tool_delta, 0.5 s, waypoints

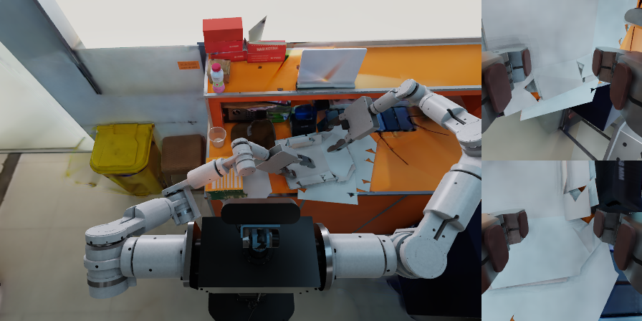R 417 1188 743, -39 92 9, -7 -12 99, 101. L 274 1219 591, 66 74 12, 73 -67 13, 100. Camera 1280, -2 88 47, 100 2 0

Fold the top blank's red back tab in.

R495503500500500500499 L500500500500500500502
